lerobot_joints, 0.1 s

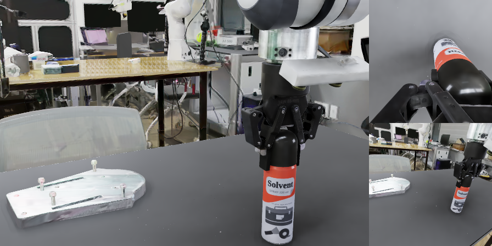R joints -1 -11 0 -164 1 153 -2, 360 -7 140, 0 0 -100, 0 100 0, 52. Camera -153 378 375, 89 -37 -26, -38 -92 0
{"j1.pos": -1.2, "j2.pos": -11.2, "j3.pos": 0.4, "j4.pos": -163.6, "j5.pos": 1.1, "j6.pos": 153.0, "j7.pos": -2.4, "grip.pos": 60}

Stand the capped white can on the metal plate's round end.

{"j1.pos": -0.6, "j2.pos": -17.7, "j3.pos": 1.3, "j4.pos": -159.4, "j5.pos": 1.4, "j6.pos": 142.1, "j7.pos": -1.2, "grip.pos": 14}
